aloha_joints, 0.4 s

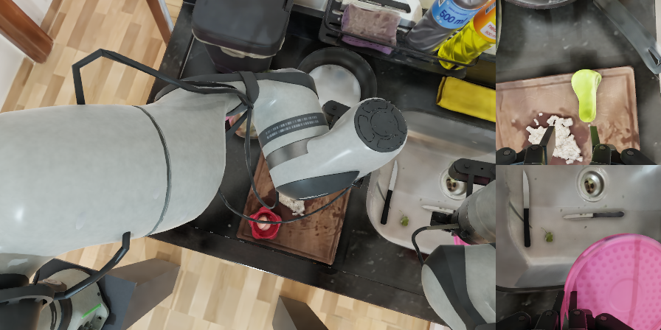R joints 28 -15 -43 -156 -44 140 20, 371 -440 145, -1 -30 -96, 0 -96 30, 8. L joints -26 28 -24 -111 15 135 -51, 412 -154 110, -1 -1 -100, -13 -99 1, 37. Camera 251 -38 867, 18 5 -98, 27 -96 0
[-0.446, 0.482, -0.411, -1.945, 0.259, 2.363, -0.888, 0.42, 0.488, -0.260, -0.759, -2.731, -0.769, 2.452, 0.352, 0.09]

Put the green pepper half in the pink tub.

[-0.475, 0.524, -0.400, -1.904, 0.279, 2.362, -0.911, 0.43, 0.469, -0.247, -0.780, -2.722, -0.779, 2.474, 0.320, 0.00]
